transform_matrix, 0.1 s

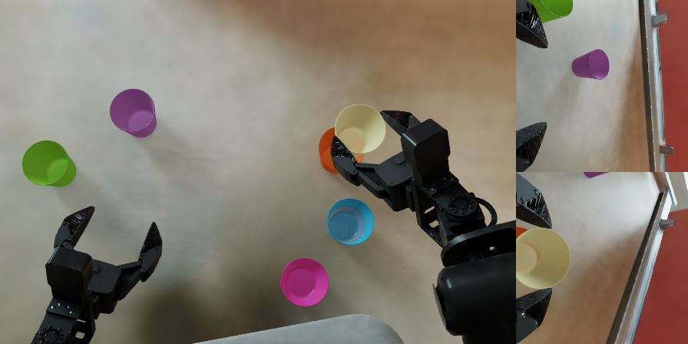R 441 -115 185, 66 44 -61, 56 -83 1, 78. L 279 233 147, 82 -12 -56, -16 -99 -2, 92. Camera 186 16 1046, 19 2 -98, 9 -100 0
right matrix: 0.500 0.557 0.663 0.441 0.343 -0.831 0.438 -0.115 0.795 0.008 -0.607 0.185; gripper: 0.078
left matrix: 0.550 -0.158 0.820 0.279 -0.106 -0.987 -0.119 0.233 0.829 -0.021 -0.559 0.147; gripper: 0.092

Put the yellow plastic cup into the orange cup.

right matrix: 0.510 0.559 0.654 0.431 0.344 -0.829 0.441 -0.102 0.788 0.000 -0.615 0.153; gripper: 0.065
